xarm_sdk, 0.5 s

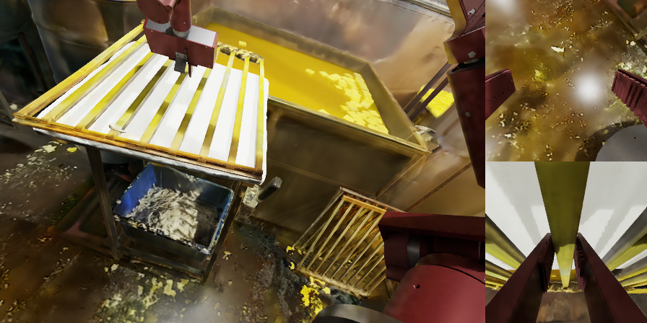R 775 -379 808, 38 -37 -85, 69 73 -1, 17. L 468 402 218, 50 0 -87, -1 -100 0, 92. Base. Head -41 51. Camera 209 -34 1140, 43 -57 -70, -60 -76 25
right.set_servo_cartesian([775.1, -378.8, 807.6, -179.4, 31.7, 137.0])
right.set_gripper_position(154)
left.set_servo_cartesian([468.4, 402.3, 218.2, -179.7, -30.0, -0.9])
left.set_gripper_position(850)
base.move(0.0, 0.0, 0.0)
head.move(-40.7, 51.1)

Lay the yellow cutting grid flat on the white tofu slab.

right.set_servo_cartesian([783.3, -383.1, 778.6, -179.5, 33.7, 137.2])
right.set_gripper_position(0)
left.set_servo_cartesian([468.6, 402.3, 218.3, -179.7, -30.1, -0.9])
